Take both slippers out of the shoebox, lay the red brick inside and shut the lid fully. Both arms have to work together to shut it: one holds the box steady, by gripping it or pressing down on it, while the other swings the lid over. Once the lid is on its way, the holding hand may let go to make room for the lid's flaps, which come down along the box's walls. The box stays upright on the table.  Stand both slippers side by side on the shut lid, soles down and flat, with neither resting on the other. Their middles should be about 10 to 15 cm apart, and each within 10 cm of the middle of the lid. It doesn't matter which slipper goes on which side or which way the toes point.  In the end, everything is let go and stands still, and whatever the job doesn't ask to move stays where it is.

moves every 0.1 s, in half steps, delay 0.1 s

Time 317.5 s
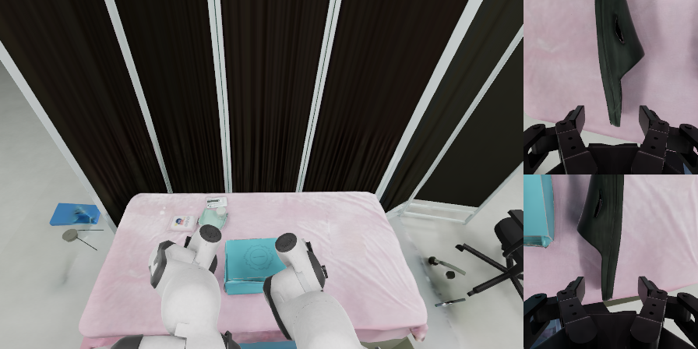C545 R555752357540592503591460507060e543631255 L433753360462592500592538501060e471625268

hold
R510530498 L490526504
R522556501500498502500 L480554503
R526568501 L476566501
R532584501 L474584497
R532588501502498504500 L476590495
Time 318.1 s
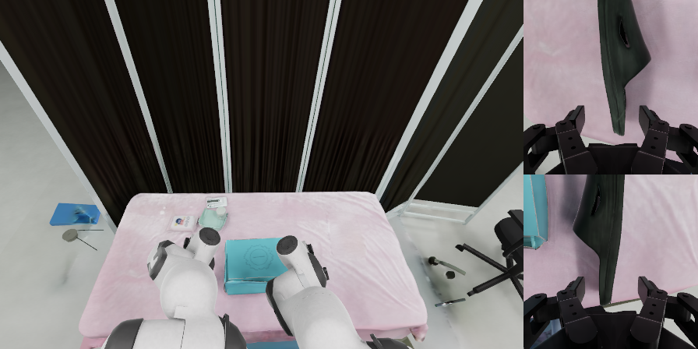C545 R558758357541591503591459508060e542630261 L429758362459591501591541501060e469624274

R524574501502498506500 L482574495
R518568499502498506500 L488566495498498494500
R514558501502498506500 L490554502
R512552501504498506500 L490546504
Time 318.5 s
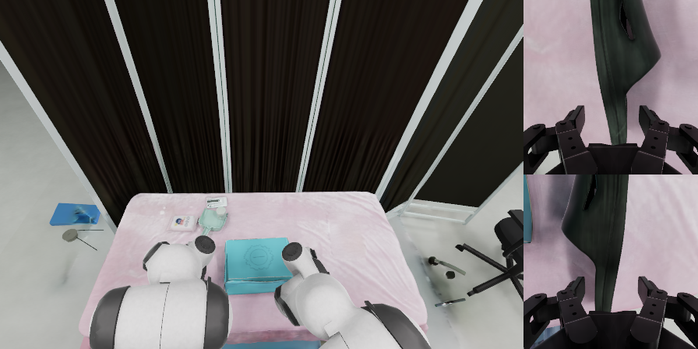C545 R562768357541591502591459509060e542628273 L425769361460592500592540501060e461623288

R508538500504498506500 L494534504
R506532500504500504500 L496530504
R506530500 L494526502
R506528500e504500534 L492524500
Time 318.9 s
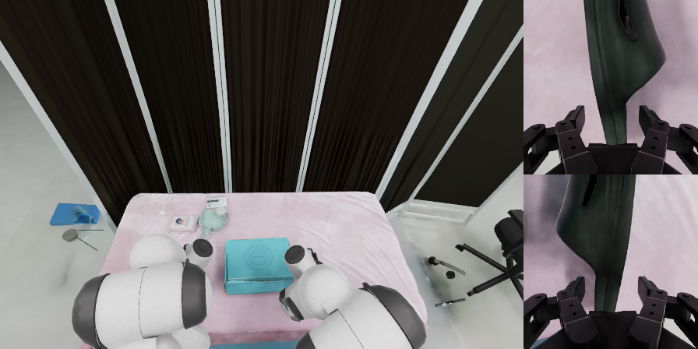C545 R564773358540591502591460510060e542628281 L424774361461592501592539501060e451624295

R506524500e505500532 L492522498
R506524500504500504500 L490522496
R504524500504500506500 L488520493494500504500
R504524502504500504500 L486522493494500504500
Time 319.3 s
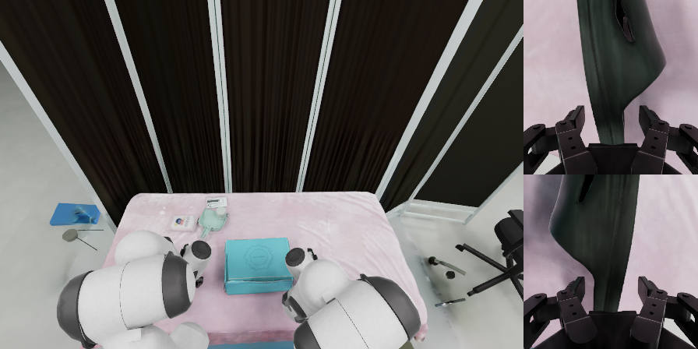C545 R566776357541591502591459510060e542629285 L424777362463593502593537501060e444624298

R502516502504500504500 L486516491494498504500
R500510502 L486512491494498502500
R498506502504498504500 L486508491494498504500
R496504504506498504460 L486504491496500504460
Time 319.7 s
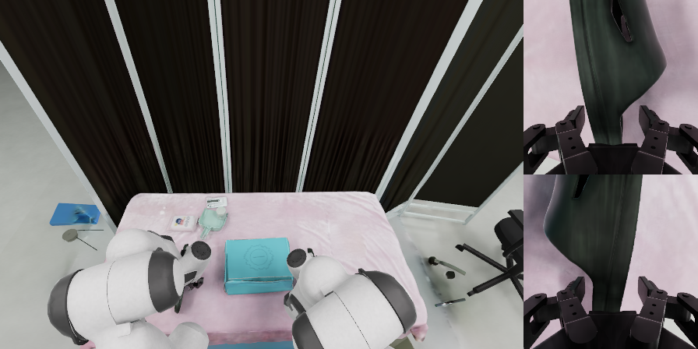C545 R566779357541591502591459509060e542629288 L424779362463593502593537502060e439625299

R496504502506498504460 L486502491496500506460
R498504502504498502460 L486502489496500506460
R500504498502500502460 L490502492496500504460
R502504496502500502462 L494502494498500502462
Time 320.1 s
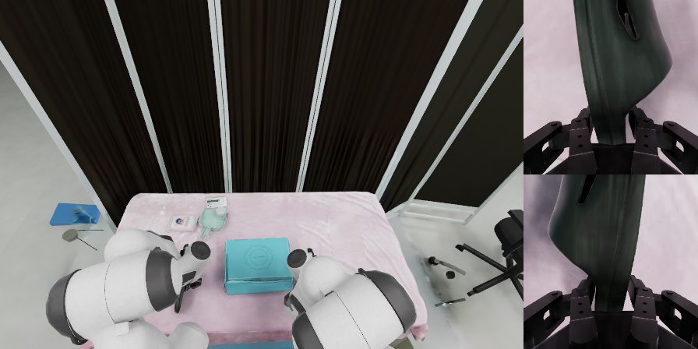C545 R566779358540592503591460510034e542629288 L422779362462593501592538501033e438626300

R502502496502500502471 L500502496498500502471
R500502496500500500480 L502502496498502500480
R500500496500500500482 L504500498498500500482
R500500496500500500483 L504500498498500500482
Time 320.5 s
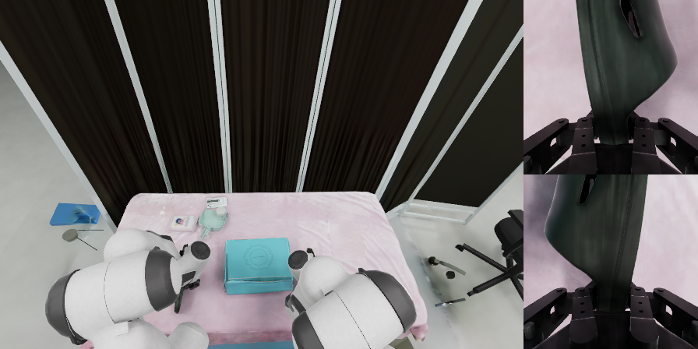C545 R566779358539592504592461509017e542629288 L422779361461592500592539501018e438626300

R500500498500500500483 L504500498500500500482
hold
hold
hold
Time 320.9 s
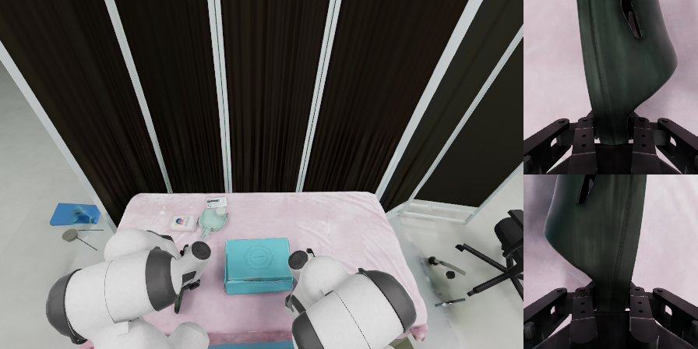C545 R566779358539592504592461509017e542629288 L422779361461592500592539501018e438626300

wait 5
R500454498498500506490 L502456498500500490490
R500410498497500514490 L502414498501500482490
R496370500497500522490e556478338 L498370500501504478490e701480353
R490342500495498530490e553490304 L490334500505508478490e697486309
R486364501495496526490e540498330 L484344505511510484490e666492322
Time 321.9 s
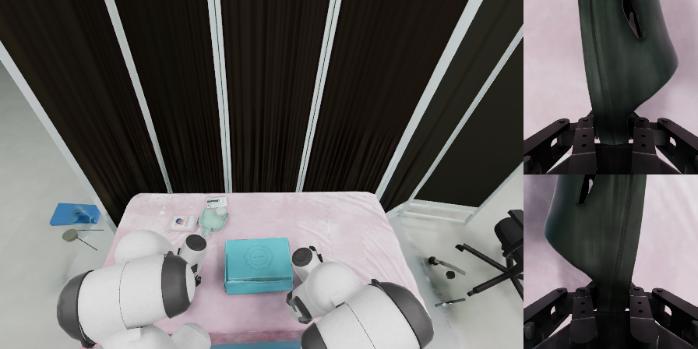C545 R567772357536593503593463507017e546627280 L424776360470595493595530504018e446624295

R478348507496494534490e536510321 L497328514517510477490e631500304
R478376507501492528490e523514357 L503358512517512483490e592504336
R475372511503490530490 L518366509515512477490
R469402515500492534490 L534406504509510470490
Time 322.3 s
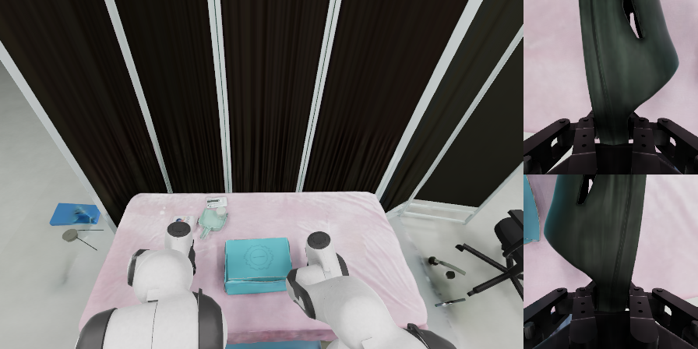C545 R566756357523597500597477506017e553626263 L425758362482598497598518504018e461623278

R461422518498492544490 L548434504506508460490
R453448524498494550490 L558456511504506454490
R447468528495494554490 L563470519504506452490
R443480529495494556490 L565476523504504450490
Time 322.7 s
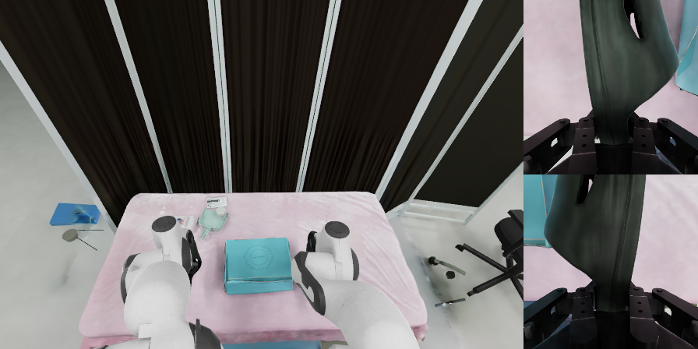C545 R561747359503600501600497507017e557627255 L433750361502600499600498504018e461623267

R438484533493494556490 L567478527504504450490
R436486537495492558490 L567480529504506450490
R434486541495492558490 L567482531504506448490
R436484545497494558490 L567482533504504448490
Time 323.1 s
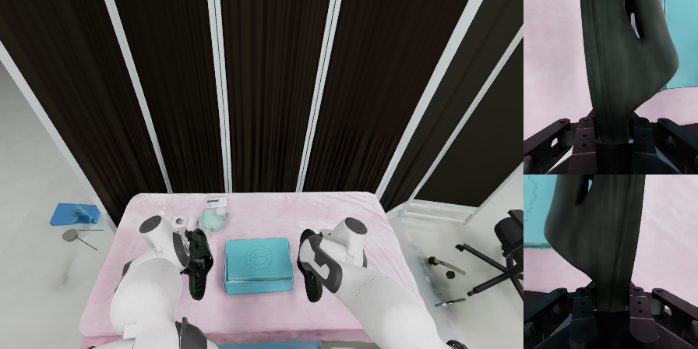C545 R554747361477597498597523506017e563624261 L445748362528596500596472504018e457623267

R436482545497494558490 L566484535504504448490
R438480547499494558490 L564484535506504450490
R438480549499494558490 L564484535506504450490
R440480551501494560490 L564484535506504448490
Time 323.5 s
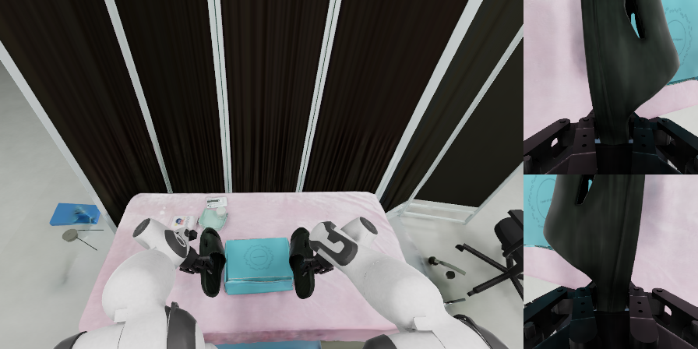C545 R546747364453588495588548504017e568622271 L457747364552585500585448504018e452622273

R439480553501494560490 L564484535506504448490
R441480555503496560490 L562484537508504448490
R441478557503496558490 L562486539508502448490
R435490553506496550490 L562500537508502458490
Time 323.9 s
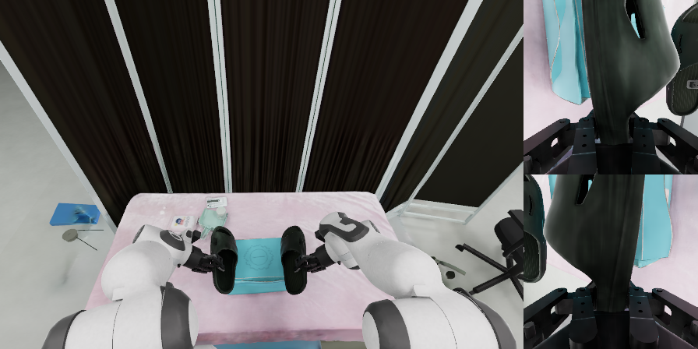C545 R538747367431572492572569502017e572622283 L469746366573569500568427505018e449622281

R434500549508496540490 L559512533507502470490
R434506543509496530490 L553518528507504480490
R450500538509496522490 L537512526509504486490
R456496534511498517490 L529510525508504492490
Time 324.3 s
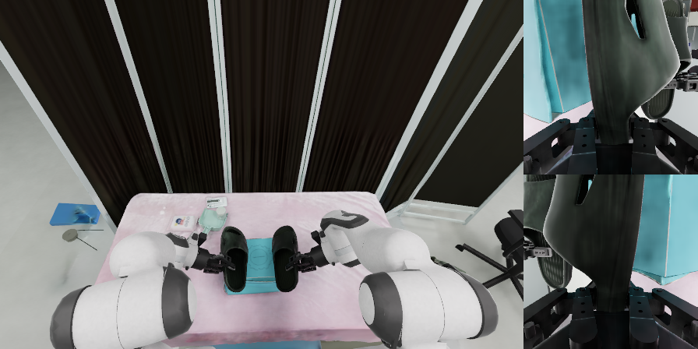C545 R531750369420560490560580500017e574624295 L478748368582557501557418505018e447623290

R460492534511498515490 L521508525510502494490
R462490532514498511490 L519508525510502496490
R464492532514498509490 L515510523510502498490
R468492533514498509490 L513510523510502500490
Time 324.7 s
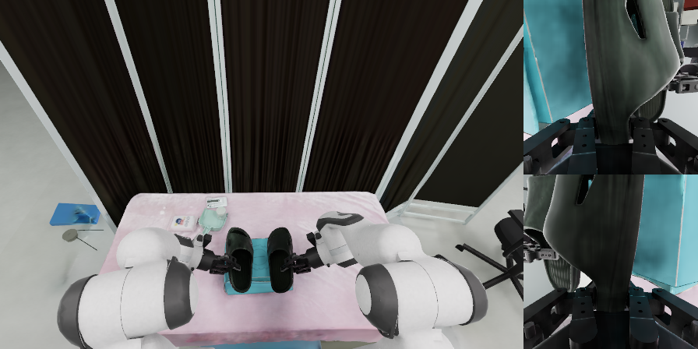C545 R526752369418557489557582500017e573625299 L483750368584554500554416505018e447624294

R470494533514500507490 L509510522510500502490
R474496535514500507490 L509512524510500502490
R474496535514500505490 L509512524510500502490
R476494535514500505490 L505510522510502502490
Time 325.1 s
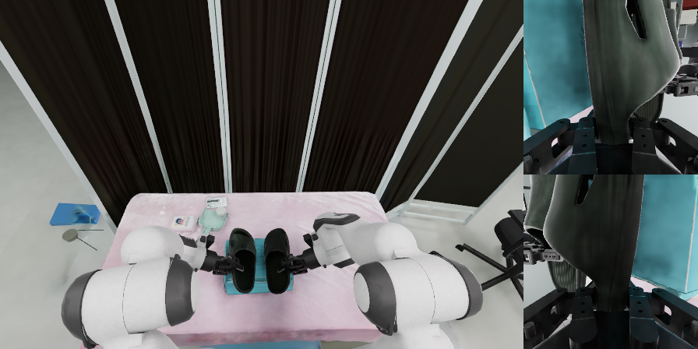C545 R523754369418556489556583499017e573625301 L486752368585553500553415505018e447624296

R480490535514500505490 L501506522510502504490
R484486535516500505490 L497504524510500504490
R486484535516500505490 L495500524510500502490
R488484535516500505490 L493500524510500502490
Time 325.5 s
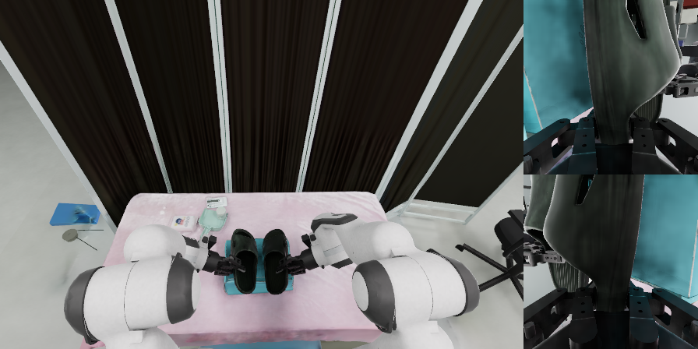C545 R522755369418556489556583500017e573626302 L487753368585553500553415505018e447624297

R488484533514500505490 L493500522510500502490
R491486528512500505490 L493500520508500502490
R495490518508500504490 L495500512
R500496510 L496500506
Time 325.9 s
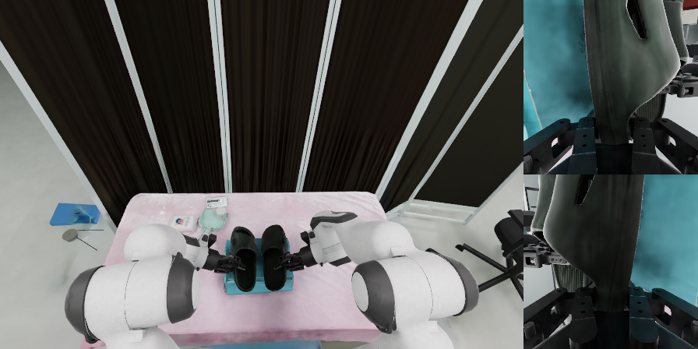C545 R520753372417555492555583504017e573626302 L487753371584554501554416502018e447624298

R504500502 L496500502
R504502500
R504500498
hold
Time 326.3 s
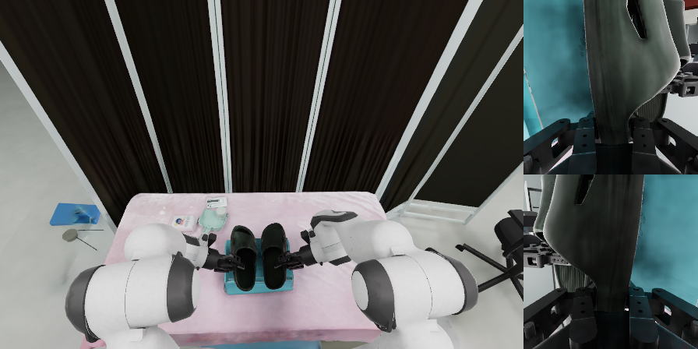C545 R521753373417555493555584505017e573626303 L486753371584554502554416501018e447624298

hold
R498496498
R498498498
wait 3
R498506498 L502508498
R496516498 L506518498
R494524498 L508528496
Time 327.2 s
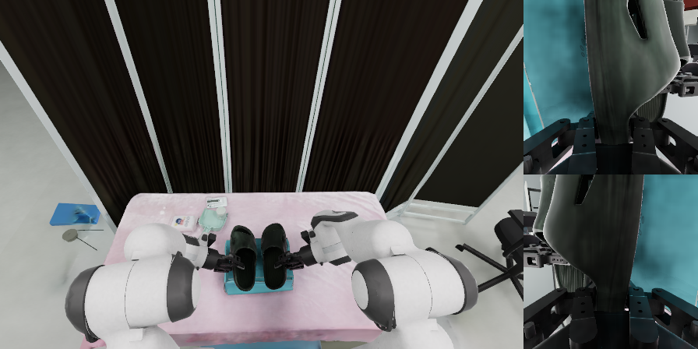C545 R521753373417555493554584505017e573626303 L486753371584554502554416501018e447625298

R492532498 L508534498
R496528500 L504528498
R498522502 L502520500
R504512506501500480515 L498508504499500518514
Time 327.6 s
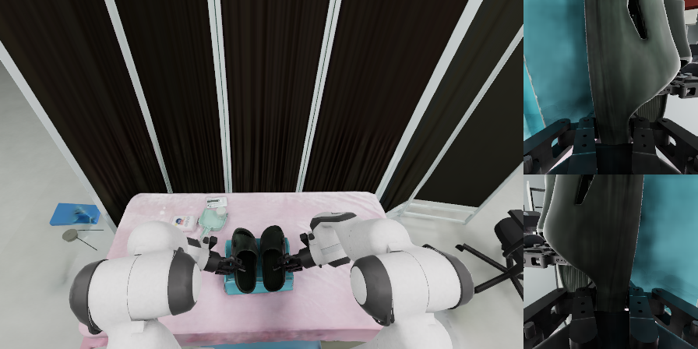C545 R520756372416553492553585505017e573627305 L487757371584553502553415502018e447625301

R508506506504500464515 L494500506500500534514
R508502504504500450528 L492498504498500548527
R508494500503500442520 L492492496495500556520
R506490494503502440525 L490488490495500560524
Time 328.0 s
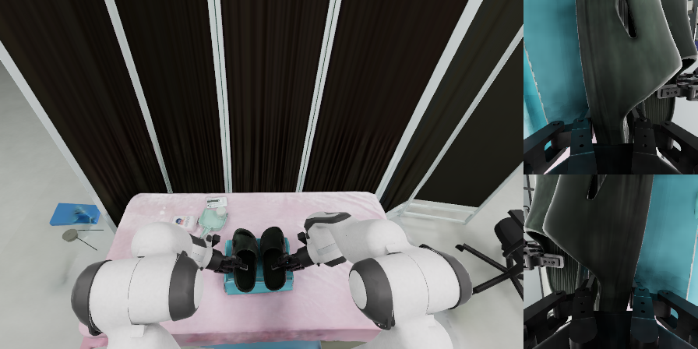C545 R521758374424564493564577506037e571626304 L487758372577564501564423501038e448625299

R506490490503502440516 L485490485497498562515
R523492487502504456513 L471490483498498546513
R541494488501504472507 L457492482499498528506
R556498491501504484500 L443496481497496516500
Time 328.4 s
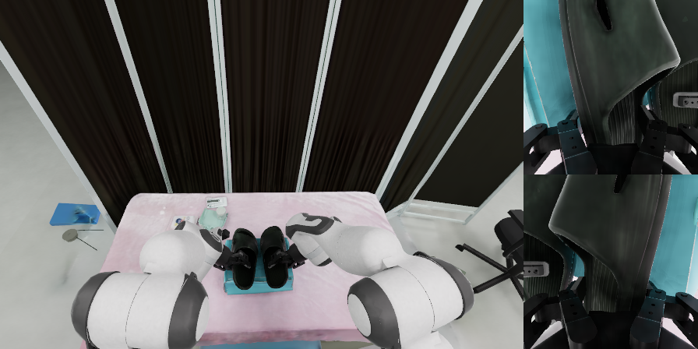C545 R520757374441580493580559508058e568624296 L487757373560580500580440501058e452623290

R568502493501504488500 L435500483498496510500
R578494496500504490500 L425492484498496508500
R584482496500504492500 L419480484498498506500
R598460495500502494500 L405458480
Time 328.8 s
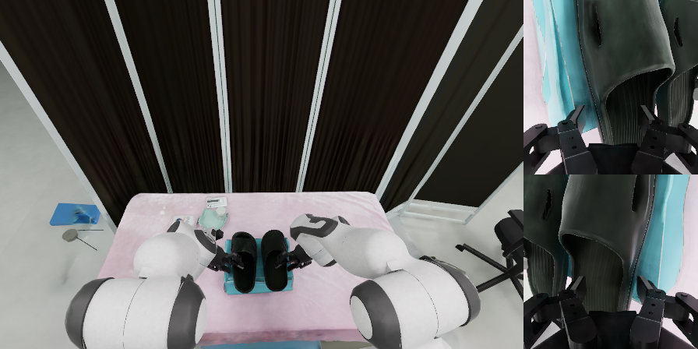C545 R528757375444583494583556507058e569624294 L478757372556583501583444502058e452622288

R609440491 L395438477
R617426489 L389426477
R619420489 L387418479
R583440488 L423438482
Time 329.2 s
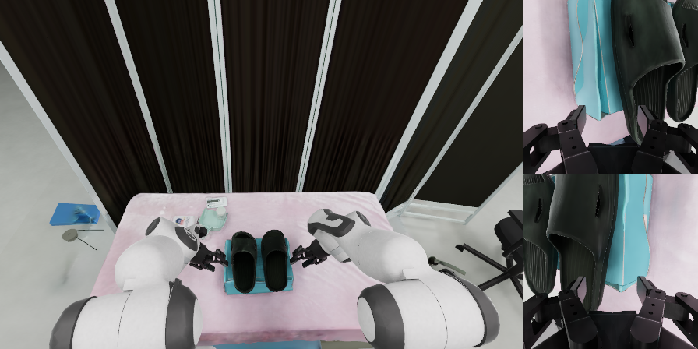C545 R543751376445583494583555507058e571623289 L463751371556583501583444502058e450622282

R545462488 L457460484
R515482489 L487480485
R503494488 L499492484494504504500
R503498488 L499496486494502504500
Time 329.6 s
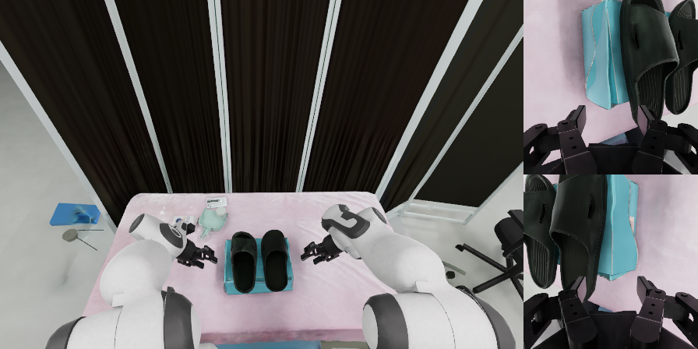C545 R551745376445583496583556506058e572622283 L456745371556583503583444502058e450622278

R503498488 L499496486494502504500
R502498490 L500494490
R500496494 L500492494
R500496496 L500494498
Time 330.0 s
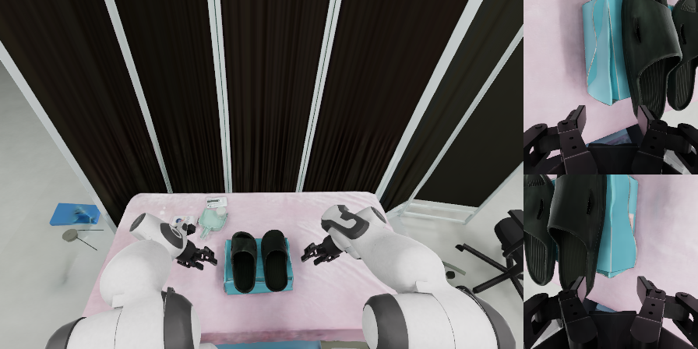C545 R551745375446584494583555508058e572622283 L456745369555584500584445502058e450622277

R500496496 L502496500
R500498496
hold
hold
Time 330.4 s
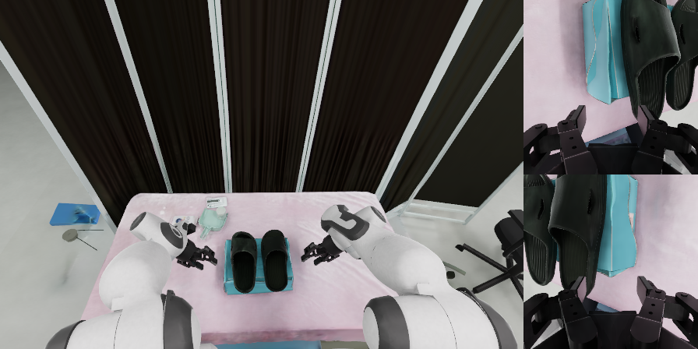C545 R551744375446584494584554507058e572622282 L456744369554584500584446503058e451622276

hold
hold
hold
hold
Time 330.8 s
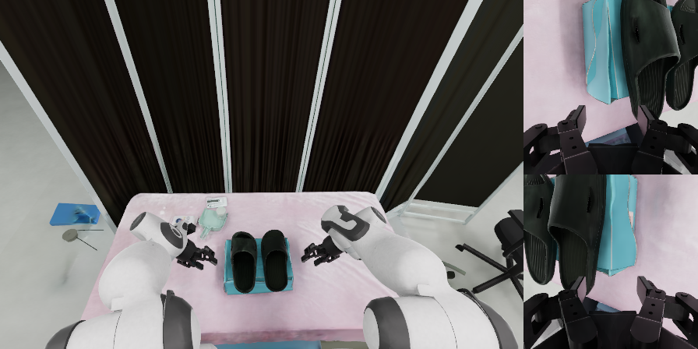C545 R551744374446584494584554506058e572622282 L456744369555584500584445503058e450622276

hold
hold
hold
hold
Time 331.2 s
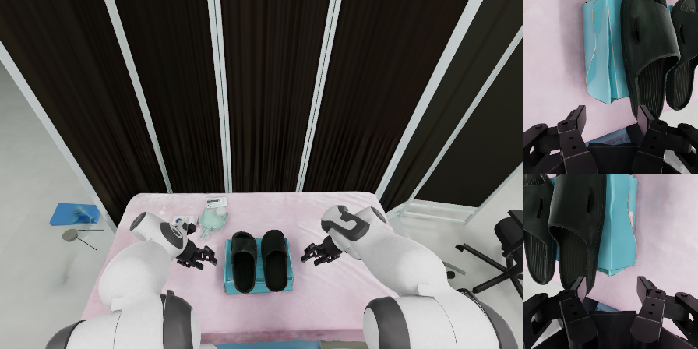C545 R551744374446584494584554506058e572622282 L456744369555584500584445503058e450622276

hold
hold
hold
hold
